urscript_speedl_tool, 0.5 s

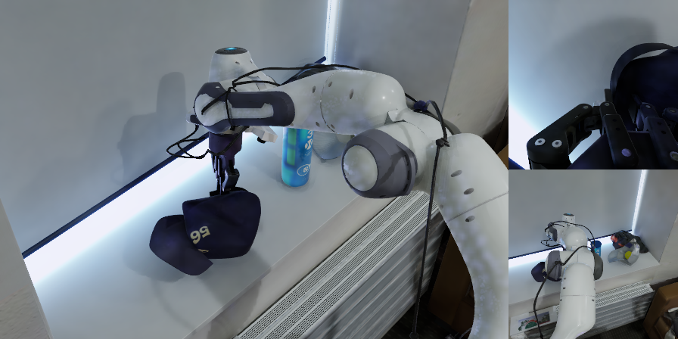R -71 994 1041, -6 98 -20, 35 -17 -92, 23. Camera 1081, 0 66 75, 100 0 0

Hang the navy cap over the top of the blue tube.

speedl(in_tool([0.044, 0.040, -0.167, 0.14, 0.02, 0.68]), a=5)
rq_move(255)
